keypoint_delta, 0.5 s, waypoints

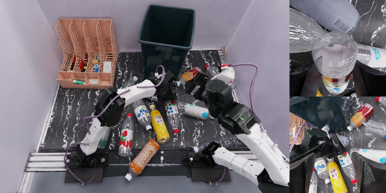R 212 607 416, -5 34 94, 91 40 -10, 70. L 138 882 495, 34 88 34, 92 -39 8, 56. Camera 947, 0 86 51, 100 0 0

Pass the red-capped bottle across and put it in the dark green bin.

R434523492537394506452474519 L464451517474518469558490451
